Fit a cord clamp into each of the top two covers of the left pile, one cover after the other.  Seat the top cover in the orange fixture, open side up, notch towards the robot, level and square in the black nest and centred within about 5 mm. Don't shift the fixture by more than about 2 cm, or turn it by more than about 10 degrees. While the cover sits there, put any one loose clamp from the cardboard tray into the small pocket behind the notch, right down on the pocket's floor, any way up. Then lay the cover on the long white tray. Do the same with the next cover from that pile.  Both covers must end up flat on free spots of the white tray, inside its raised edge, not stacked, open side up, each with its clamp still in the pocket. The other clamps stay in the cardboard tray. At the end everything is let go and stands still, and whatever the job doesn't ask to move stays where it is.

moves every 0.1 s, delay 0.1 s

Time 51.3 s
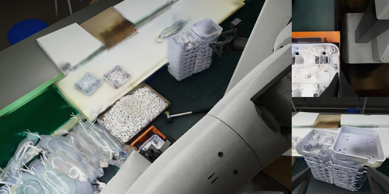C555 R576686460433535565570500572089e685664343 L520743347541583539570499428002e483619252

L500500500500500500499
L500500500
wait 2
L498501500500500501532
L499501500500500500532
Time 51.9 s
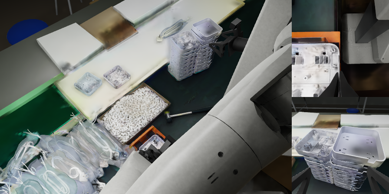C555 R576686460433535565570500572089e685664343 L520743347541582539570500428006e483619252

L499501500500500500524
L499500500499500500505
hold
hold
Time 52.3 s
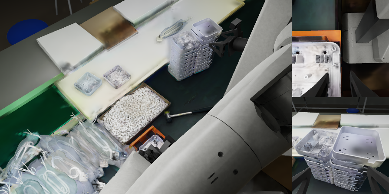C555 R576686460433535565570500572089e685664343 L520744347541583539570500428033e483620252

hold
L500492501
L500484501500501501500
L497473503500503502500
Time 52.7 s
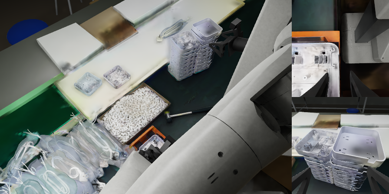C555 R576686460433535565570500572089e685664343 L521743347541582539569499428033e483619252

L492467504500505503500
L484473514500510506500
L481480523499515508500
L479489534500519509500
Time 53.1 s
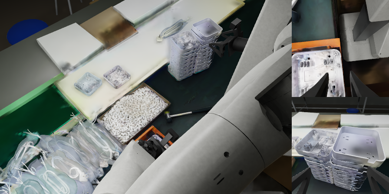C555 R576686460433535565570500572089e685664343 L518732349542585532560501420033e482615251

L479494542501521510500
L479498546500523510500
L478499547500524511500
L476498550501524511500e491529542
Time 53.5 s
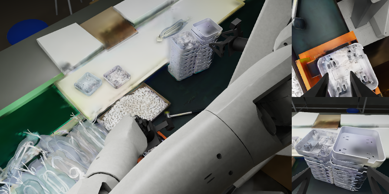C555 R576686460433535565570500572089e685664343 L510731362537591517532505406033e478622262

L477497549501525511500e492527543
L480499546500525510500
L483500543498525509500
L481498544500522509500
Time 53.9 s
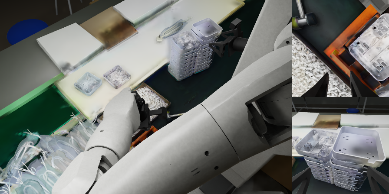C555 R576686460433535565570500572089e685664343 L501731378527596504496505400033e474631279

L480497543501520509500
L483498535500518508500
L486501528499516508500
L491506522500513506500
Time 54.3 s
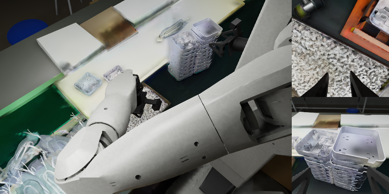C555 R576686460433535565570500572089e685664343 L494731392515599497469502405033e471635294

L494511517500510504500
L498514507500505502500e505510509
L501514501e506510502
L505514495
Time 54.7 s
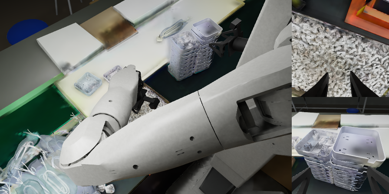C555 R576686460433535565570500572089e685664343 L491734398509599496458500409033e472638301

L503513494
L502510497
L502509498
L502509498
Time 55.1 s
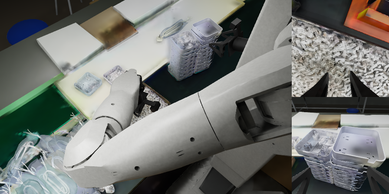C555 R576686460433535565570500572089e685664343 L492738397510599496458500409033e473640301

L503510497
L502507498
L501503499
hold
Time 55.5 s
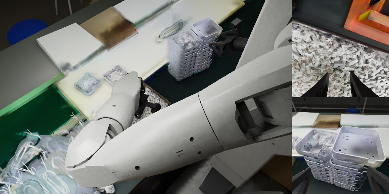C555 R576686460433535565570500572089e685664343 L493741396510599495458500409033e474641301

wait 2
L500503499
L501506498
L502507498
L503507498499501499500
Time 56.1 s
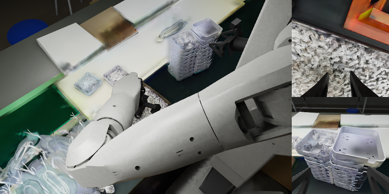C555 R576686460433535565570500572089e685664343 L493742396510599496458500409033e474641301

L503506499
L502505500
L502505500
L501506499
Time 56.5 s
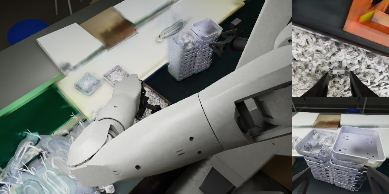C555 R576686460433535565570500572089e685664343 L493745395510599495457500410033e475642302

L501506500
L500500500
hold
hold
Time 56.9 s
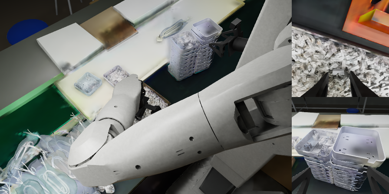C555 R576686460433535565570500572089e685664343 L493745395511599495456500410033e475642302

hold
L501500499
L502498499
L502499499
L501501499
L501502499
L501504499
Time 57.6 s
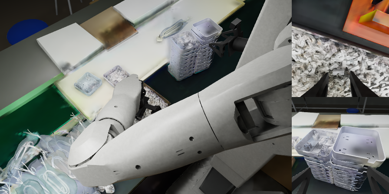C555 R576686460433535565570500572089e685664343 L494745395510599495457500410033e475642302

L502503499
L502502499
L502502499
L502502499
L502503499
L502502499
L502502499
L502503499
L502501499
L503500498
L503501498
L503502498
L503504498
L502505498
L503505498
L504504498
L503504498
L503504498
L504504498
L504504498
L503504498
L503504498
L504503498
L505501497
L505502497
L500500500
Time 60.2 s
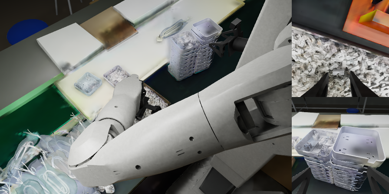C555 R576686460433535565570500572089e685664343 L494745395510599495457500410033e475642302

hold
L501499499
L500498499
L500498499
L501497499
L501496499
L502497500
L500500500
L500500500
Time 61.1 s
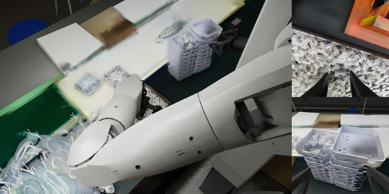C555 R576686460433535565570500572089e685664343 L495744396510599495456500410033e475642302

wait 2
L499499500500500500479
L499499500500500500479
L499499500500500500489
hold
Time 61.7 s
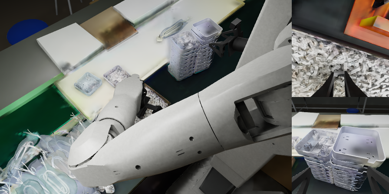C555 R576686460433535565570500572089e685664343 L495744396510599495456500410016e475642302

hold
hold
L500500500500500500506
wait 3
L500491500
L500482500
L500472499
L497465500
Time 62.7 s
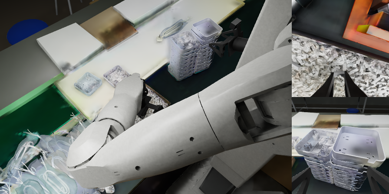C555 R576686460433535565570500572089e685664343 L496741394511599494456500410016e474641300

L505468487499503500500
L513476473498506499500
L523488459496509497500
L529498448494511496500
